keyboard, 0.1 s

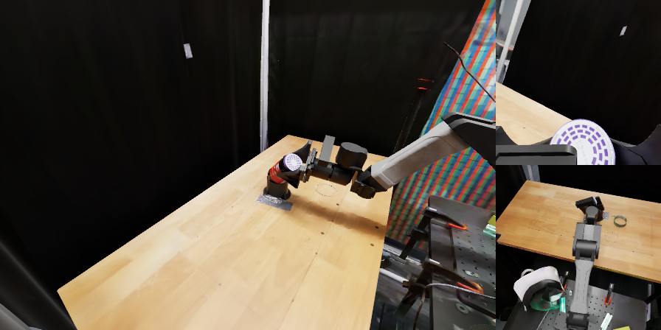R 116 339 584, -92 -12 38, 39 -41 82, 74. Camera 474, 0 49 87, 100 1 0

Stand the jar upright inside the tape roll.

> x41
